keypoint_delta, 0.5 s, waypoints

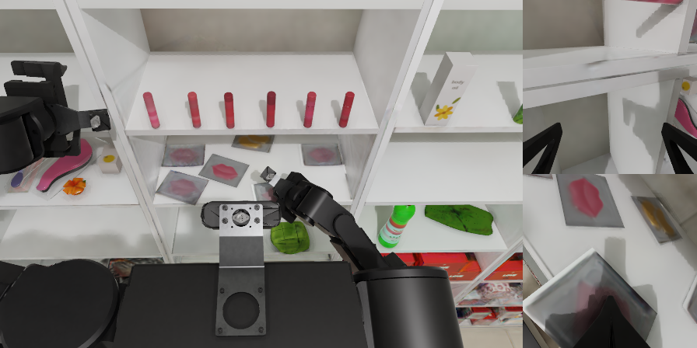R 47 700 538, -42 59 69, 59 -40 70, 0. L -317 377 476, 1 36 93, -2 93 -36, 100. Camera 715, 1 76 65, 100 -1 0

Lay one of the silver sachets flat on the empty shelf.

R500509493500506494500507494 L500500500500496502500504498
